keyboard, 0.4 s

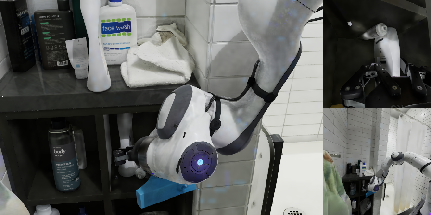R -78 504 716, -40 48 78, -89 -1 -45, 50. Camera 599, 0 47 88, 100 0 0

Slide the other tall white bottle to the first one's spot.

> a2 w10 e2 x1
